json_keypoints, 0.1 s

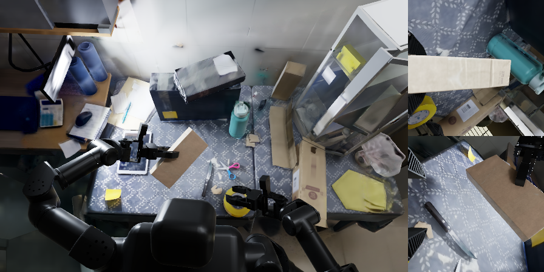R 280 -169 132, 33 83 -44, 68 -53 -50, 63. L 450 88 174, 15 -90 -40, -65 -40 65, 37. Camera -17 -41 1227, 47 0 -88, 3 -100 2
{"right": {"points": [240.8, -269.2, 185.1, 251.8, -147.0, 152.6, 308.3, -191.3, 111.0]}, "left": {"points": [431.4, 196.0, 222.1, 431.5, 76.4, 192.2, 468.3, 99.1, 155.3]}}

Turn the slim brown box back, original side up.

{"right": {"points": [206.8, -290.1, 188.3, 212.2, -175.1, 134.2, 278.9, -220.7, 109.8]}, "left": {"points": [435.8, 185.0, 234.4, 439.7, 79.4, 176.8, 455.5, 87.1, 167.1]}}
